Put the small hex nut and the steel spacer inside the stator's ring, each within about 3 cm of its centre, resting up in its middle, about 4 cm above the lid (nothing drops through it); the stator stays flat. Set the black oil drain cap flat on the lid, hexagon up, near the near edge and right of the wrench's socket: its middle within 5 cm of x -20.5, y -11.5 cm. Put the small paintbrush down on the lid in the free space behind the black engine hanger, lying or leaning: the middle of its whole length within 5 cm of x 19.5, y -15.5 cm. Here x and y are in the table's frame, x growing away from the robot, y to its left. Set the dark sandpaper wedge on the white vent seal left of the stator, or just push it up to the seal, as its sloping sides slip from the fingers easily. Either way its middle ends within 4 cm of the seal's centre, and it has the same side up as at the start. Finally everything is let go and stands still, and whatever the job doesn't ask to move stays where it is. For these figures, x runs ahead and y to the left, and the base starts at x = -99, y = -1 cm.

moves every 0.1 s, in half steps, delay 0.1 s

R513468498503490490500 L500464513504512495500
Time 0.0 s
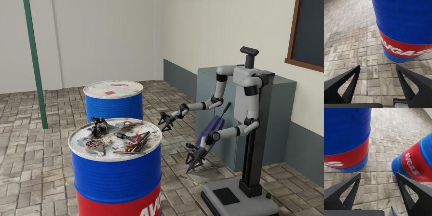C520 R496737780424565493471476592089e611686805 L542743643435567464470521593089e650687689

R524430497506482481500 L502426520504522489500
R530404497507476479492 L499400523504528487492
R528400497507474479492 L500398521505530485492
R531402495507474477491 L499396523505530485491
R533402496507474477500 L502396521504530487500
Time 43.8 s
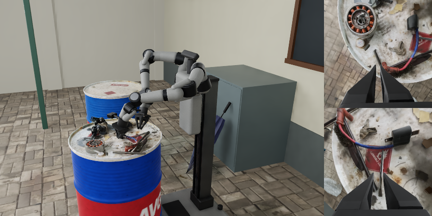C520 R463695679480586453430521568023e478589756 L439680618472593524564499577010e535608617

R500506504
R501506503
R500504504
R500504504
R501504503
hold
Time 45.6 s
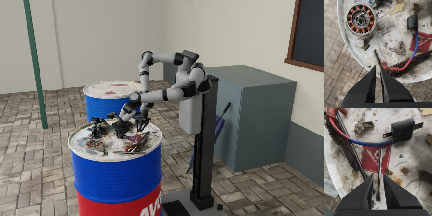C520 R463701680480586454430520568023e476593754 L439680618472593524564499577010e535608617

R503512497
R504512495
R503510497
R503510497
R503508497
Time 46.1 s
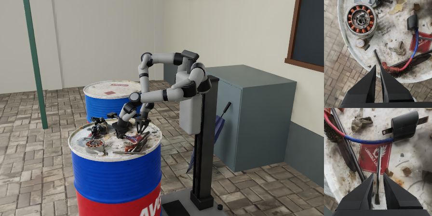C520 R463703680480586454430520568023e475595753 L439680618472593524564499577010e535608617

R503510497
R503510499
R502508496
R503508497
R500500500500500500500
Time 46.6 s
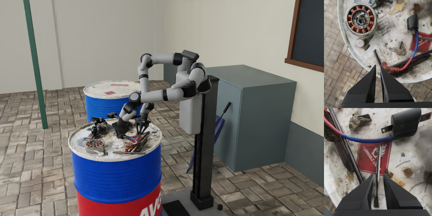C520 R463705680480586454430520569023e474596753 L439680618472593524564499577010e535608617

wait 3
R500502500
R500504500
R500504500500500500495
R500502500500500500495
R503502499500500500490
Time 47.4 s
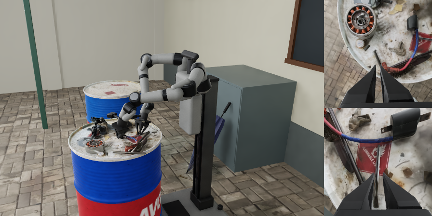C520 R463705681479586454430520569020e474596753 L439680618472593524564499577010e535608617

R503502499500500500491
R506502496499498497493
R509500495499498497495
R506500496499498497495
R503500497498500499495
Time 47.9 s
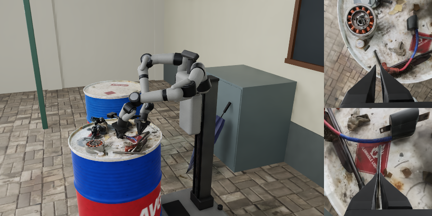C520 R462706681479586454430520569006e474596753 L439680618472593524564499577010e535608617

R502500496498500499495
R503500499500500500495
R513494501500500500505
R518490503
R519482506
R508474506
R497458501
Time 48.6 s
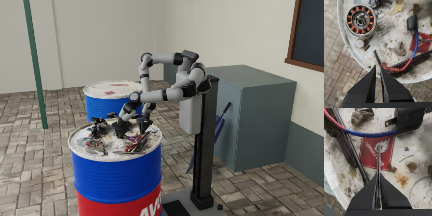C520 R467704681481587454430521568006e475594753 L439680618472593524564499577010e535608617

R492448503
R490442502
R490438498
R490460498
R490482498
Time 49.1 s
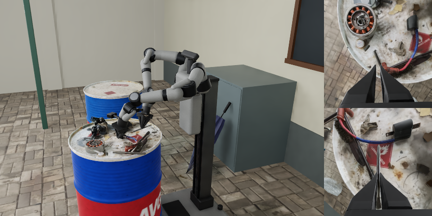C520 R467695682480586454430521569006e479587756 L439680618472593524564499577010e535608617

R494494498
R496494498
R496494498
R496494498
R496496498
R498496499
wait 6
B500495505
B500490511
B499486515
B498482517
B498481517
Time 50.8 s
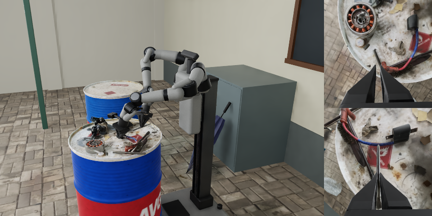C520 R466692681480586453429521567006e479586757 L440680618472593524562499578010e536608618

B498481517
B498481517
B498482517
B498482517
B498482517
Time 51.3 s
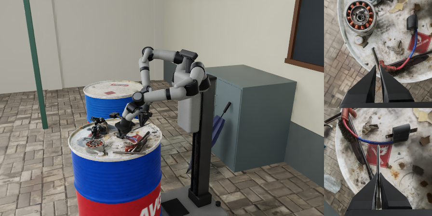C520 R466692683482586452426521564006e475586759 L443680619471593523559499581010e539608623

B498481517
B498481517
B498481517
B498481517
B498481517
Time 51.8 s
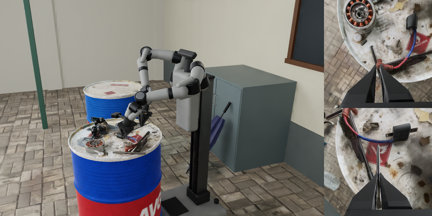C520 R466692685484586451423521561006e472586761 L446680619470593521555499583010e541608629

B498481517
B498481517
B498481517
B498481517
B498481517
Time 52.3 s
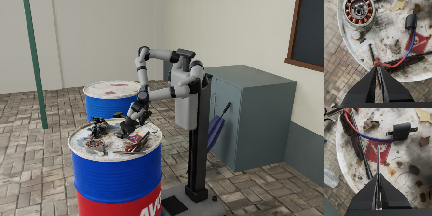C520 R466692687487586451421521557006e468586764 L448680620469593520551499586010e544608634

B498481517
B498481517
B498482517
B498482517
B498482517
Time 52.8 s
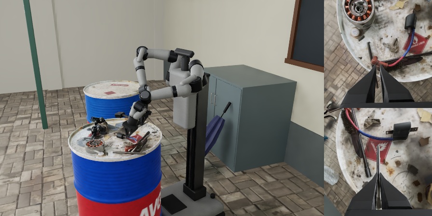C520 R465692689489586450418521554006e465586765 L451680622468593518547499588010e546608639

B499481517
B499481517
B499481517
B498481517
B498481517
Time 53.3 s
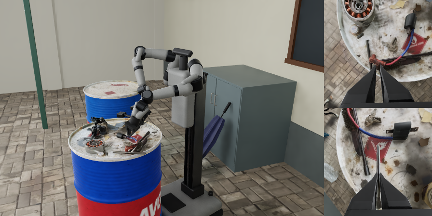C520 R465692690491586450416521550006e461586767 L453680623467593517543499590010e547608645

B498481517
B498481517
B498481517
B498481517
B498481517
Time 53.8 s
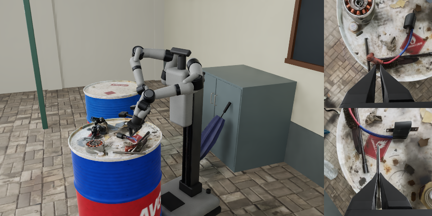C520 R464692692493586449414521546006e457586768 L456680624466593515539499592010e549608650

B498481517
B498481517
B498481517
B498481517
B498481517
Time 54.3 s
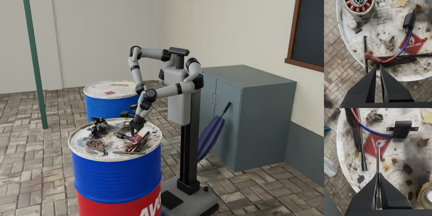C520 R464692694496586449412521542006e453586770 L458680625466593514535499594010e550608656

B498481517
B498481517
B498481517
B498481517
B498481517
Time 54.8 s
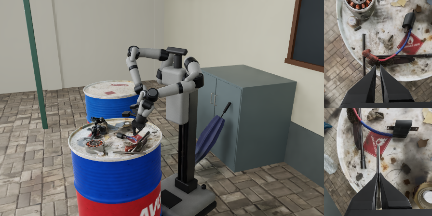C520 R463692696498586449410521538006e449586771 L461680627465593512531499595010e551608661

B498481517
B498481517
B498481517
B498481518
B498481517
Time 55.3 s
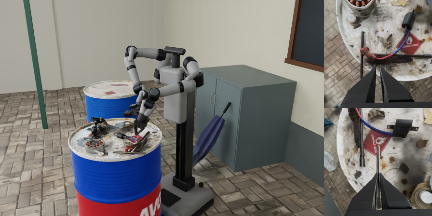C520 R462692697500586449408521534006e444586772 L463680629465593511527499596010e551608667

B498481517
B498481517
B498481517
B498481517
B498481517
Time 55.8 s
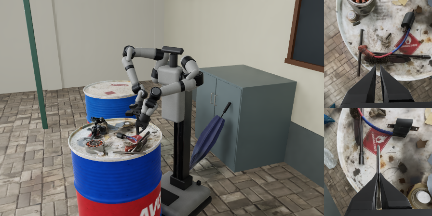C520 R461692699503586449407521530006e440586773 L465680630464593509522499598010e552608673

B498481517
B498481517
B498481517
B498481517
B498481517
